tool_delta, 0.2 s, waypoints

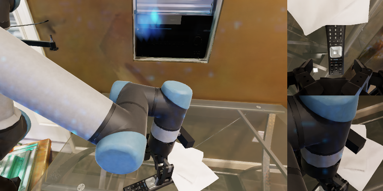R 31 456 293, -18 98 -8, 37 0 -93, 85. Camera 544, 0 51 86, 100 -1 0

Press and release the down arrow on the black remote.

R505505515500499498500
